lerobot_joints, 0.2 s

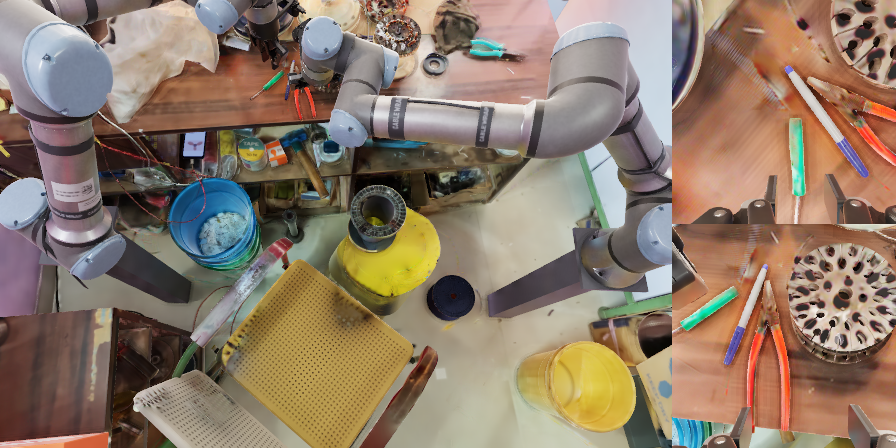R joints -13 -138 -57 -65 72 61, 397 93 112, 34 9 -94, 25 -97 0, 68. L joints -121 -119 -88 -63 90 9, 491 222 86, -1 0 -100, -66 -75 0, 36. Camera -317 20 1063, 33 0 -94, 4 -100 1
{"right_j1.pos": -12.8, "right_j2.pos": -137.8, "right_j3.pos": -57.1, "right_j4.pos": -65.0, "right_j5.pos": 71.8, "right_j6.pos": 60.6, "right_grip.pos": 78, "left_j1.pos": -121.5, "left_j2.pos": -119.1, "left_j3.pos": -88.0, "left_j4.pos": -63.4, "left_j5.pos": 90.3, "left_j6.pos": 9.4, "left_grip.pos": 41}

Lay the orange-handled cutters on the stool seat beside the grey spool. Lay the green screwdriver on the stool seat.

{"right_j1.pos": -12.0, "right_j2.pos": -142.7, "right_j3.pos": -51.3, "right_j4.pos": -66.6, "right_j5.pos": 71.4, "right_j6.pos": 61.9, "right_grip.pos": 77, "left_j1.pos": -121.4, "left_j2.pos": -118.9, "left_j3.pos": -87.9, "left_j4.pos": -63.7, "left_j5.pos": 90.5, "left_j6.pos": 9.7, "left_grip.pos": 40}
